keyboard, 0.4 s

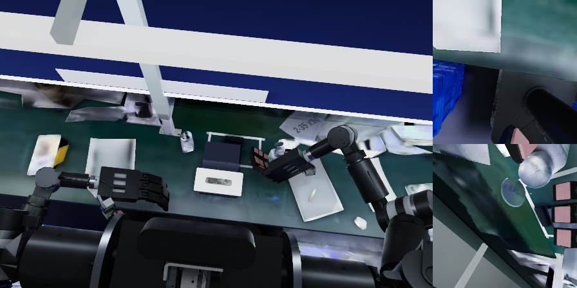R 272 1286 436, 9 99 8, -97 7 22, 73, tips -27 90 162, -12 167 191, -16 190 166, -15 209 138. L -299 1243 198, 38 39 -84, -54 -64 -54, 117, tips -33 -93 162, 55 -217 211, 50 -243 185, 42 -260 153. Camera 1405, 1 94 34, 100 -2 0

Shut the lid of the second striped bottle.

R> d3 r7 s6 q1 z10 thumb -1 -1 1 index 9 8 7 middle 9 9 7 ring 9 9 7 L> x1
